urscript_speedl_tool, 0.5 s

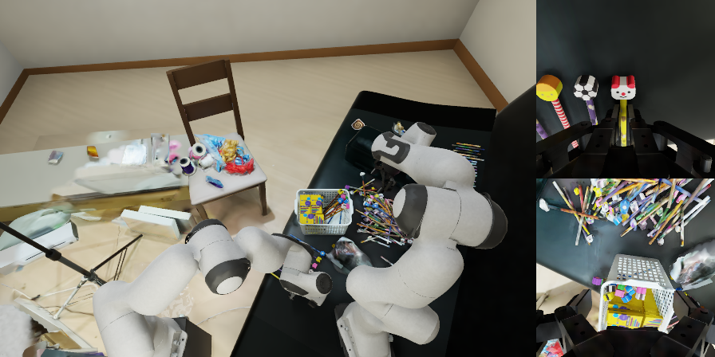R 427 1065 689, -24 97 -2, 9 0 -100, 85. L 71 1372 341, -29 94 20, -58 0 -81, 7. Camera 1369, -2 83 56, 100 3 0

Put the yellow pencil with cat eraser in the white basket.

speedl(in_tool([0.000, 0.000, 0.000, 0.00, 0.00, 0.00]), a=5) # right
rq_move(1) # right
speedl(in_tool([-0.043, -0.005, -0.086, 0.00, 0.06, -0.02]), a=5) # left
rq_move(255) # left
